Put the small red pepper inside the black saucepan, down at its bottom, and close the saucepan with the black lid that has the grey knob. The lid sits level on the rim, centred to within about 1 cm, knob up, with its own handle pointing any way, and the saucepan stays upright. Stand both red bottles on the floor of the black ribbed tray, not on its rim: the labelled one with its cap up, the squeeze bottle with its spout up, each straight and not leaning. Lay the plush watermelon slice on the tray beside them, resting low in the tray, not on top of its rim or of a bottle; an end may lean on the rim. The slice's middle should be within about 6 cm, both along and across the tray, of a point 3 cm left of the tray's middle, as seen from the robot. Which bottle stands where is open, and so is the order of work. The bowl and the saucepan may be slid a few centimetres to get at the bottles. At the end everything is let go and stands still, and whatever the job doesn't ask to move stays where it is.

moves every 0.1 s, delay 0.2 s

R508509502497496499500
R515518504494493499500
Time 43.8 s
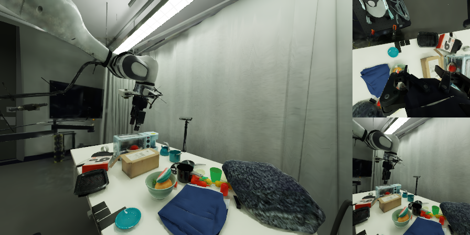C502 R444520394473596509444476579088e396444289

R524528506490488498500
R531534510488485499500
R531532512488485499500
R533532514487485500500
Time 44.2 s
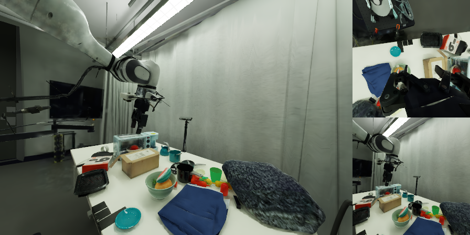C502 R450528394475597500436484575088e401445296

R533530513486484501500
R531526512487485501500
R532527513486484502500
R534529513486484502500
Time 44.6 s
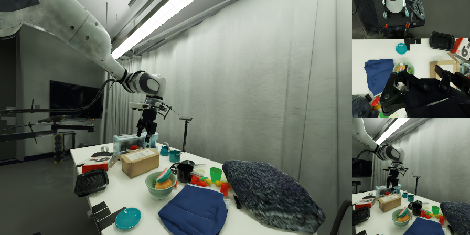C502 R458539396476596484426492567088e411448308

R532527513487485502500
R533528514487485503500
R534529514486485504500
R533526513487486504500
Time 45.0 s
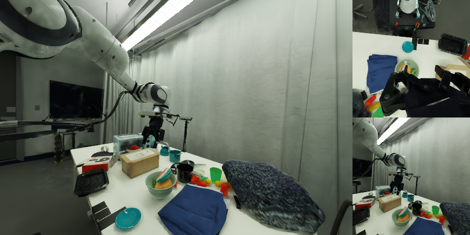C502 R466549398478592469417499556088e420455321

R534528514486486505500
R535530515486485505500
R533527514487486505500
R532527515488488505500
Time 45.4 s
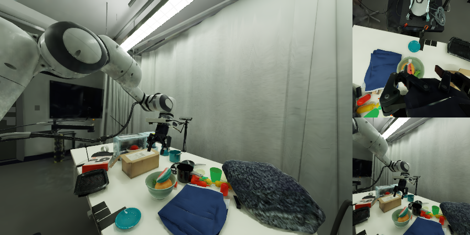C502 R474557400479587456411502546088e428464332

R530524514488489505500
R528520513490490505500
R525516512491492504500
R521511510493493503500
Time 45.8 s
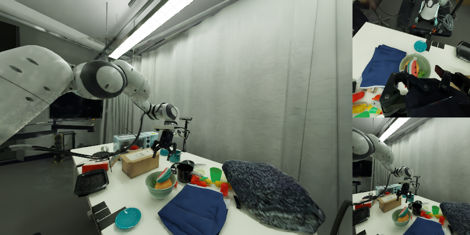C502 R481567402480580443406501534088e435479344

R519508509494494502500
R516505508495495502500
R514503507496496501500
R513503506496496501500
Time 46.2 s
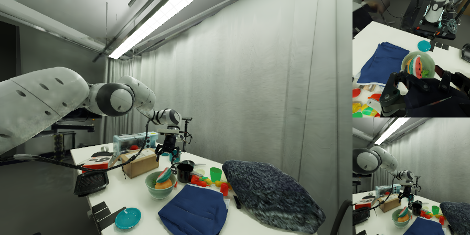C502 R485571404481576438405500530088e438490350

R513503505496496501500
R512503504496496501500
R511503504497497501500
R509501503498498500500
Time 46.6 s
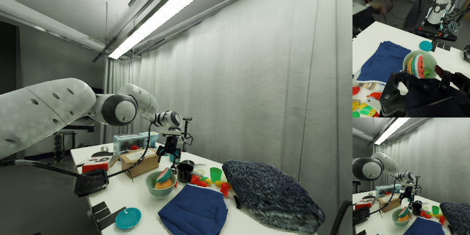C502 R487573405481574435404499527088e439497353

R508499502
R506497501
R505495500
R504495500
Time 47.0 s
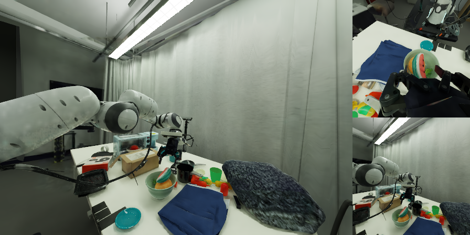C502 R488574405481573435404499527088e440502354

R504496500
R503498501
hold
hold
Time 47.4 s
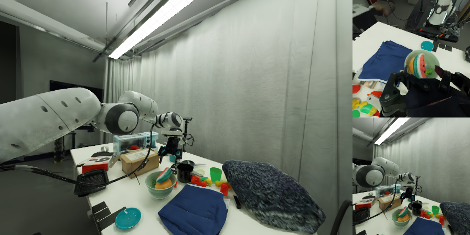C502 R489573405482573434403500526088e440504355

hold
hold
hold
hold
